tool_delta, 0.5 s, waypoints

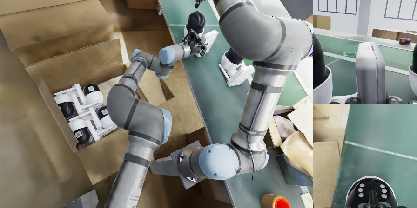R 360 540 832, 0 100 0, 88 0 48, 0. L 440 637 670, 82 15 56, 58 -12 -81, 25. Camera 727, 22 90 38, 97 -24 0

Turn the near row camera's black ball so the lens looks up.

R495503523500500505500 L496498500501499499475
